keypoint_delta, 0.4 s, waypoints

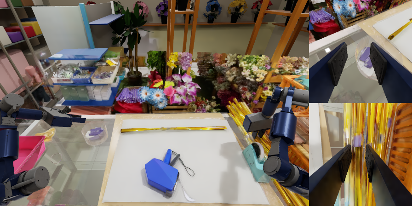R 521 588 521, 24 96 18, 97 -24 2, 23. L -409 528 598, 49 65 59, 81 -8 -58, 36. Base. Camera 659, -1 58 81, 100 2 0

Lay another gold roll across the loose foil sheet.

R503509501495501500504499500 L500500500504500497496500503 B500500500
